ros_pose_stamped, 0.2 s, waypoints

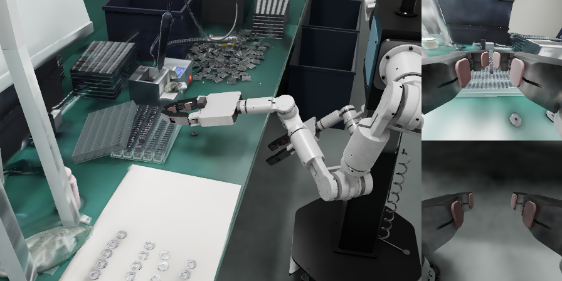R 410 -438 -418, 74 0 -67, 0 -100 0, 101. L 778 111 126, 97 -5 -24, -5 -100 2, 20. Base. Camera 303 1677 1165, 15 -80 -58, -98 -19 0
right_pose: {position: {x: 0.4099, y: -0.4382, z: -0.4180}, orientation: {x: 0.913, y: 0.002, z: 0.407, w: 0.001}}
right_gripper: {position: 0.1010}
left_pose: {position: {x: 0.7780, y: 0.1109, z: 0.1262}, orientation: {x: 0.787, y: -0.016, z: 0.616, w: 0.022}}
left_gripper: {position: 0.0202}
base: {forward: 0.0000, left: 0.0000, turn_left: 0.000}

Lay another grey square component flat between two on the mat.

right_pose: {position: {x: 0.4095, y: -0.4389, z: -0.4181}, orientation: {x: 0.914, y: 0.005, z: 0.407, w: 0.002}}
left_pose: {position: {x: 0.7642, y: 0.0921, z: 0.1256}, orientation: {x: 0.789, y: -0.017, z: 0.614, w: 0.026}}
left_gripper: {position: 0.0195}
